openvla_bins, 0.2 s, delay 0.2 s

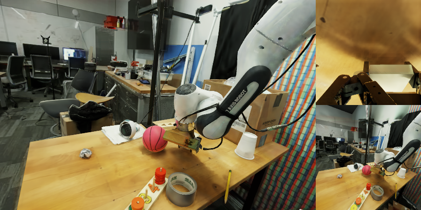R 133 206 740, 11 77 63, -87 -23 43, 53. Camera 418, 10 -95 -30

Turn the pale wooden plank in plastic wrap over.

128 128 128 128 128 128 38
